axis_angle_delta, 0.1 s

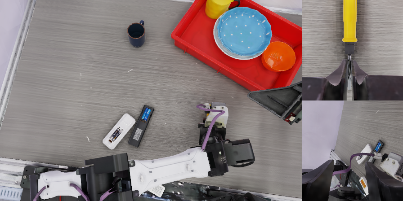R 287 -218 310, 56 77 -31, 22 -49 -84, 44. L 221 -194 26, 60 -11 -79, 4 -99 17, 3. Camera 145 1 756, 22 2 -98, 13 -99 0

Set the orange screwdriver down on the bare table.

right rotation: 0.49 0.81 0.32 0.1; gripper: 4.4
left position: 2.2 -0.7 7.1; rotation: -0.86 -0.49 -0.17 9.0; gripper: 0.0
